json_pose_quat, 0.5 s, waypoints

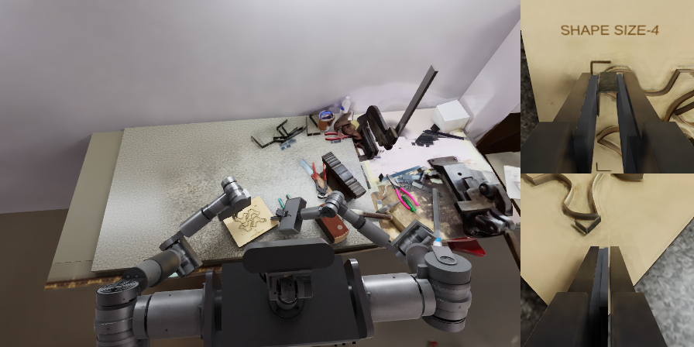R 417 -22 37, 24 68 -70, 94 -34 -1, 0. L 435 152 57, 2 3 -100, 46 -89 -2, 9. Camera -95 45 1246, 53 -2 -85, -7 -100 -2
{"right": {"position": [0.417, -0.022, 0.037], "rotation": [0.226, -0.756, -0.526, -0.318], "gripper": 0.000}, "left": {"position": [0.435, 0.152, 0.057], "rotation": [0.015, -0.971, -0.239, -0.012], "gripper": 0.009}}

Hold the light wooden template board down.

{"right": {"position": [0.417, -0.023, 0.037], "rotation": [0.223, -0.756, -0.527, -0.317]}, "left": {"position": [0.433, 0.156, 0.051], "rotation": [0.009, -0.971, -0.239, -0.005], "gripper": 0.003}}
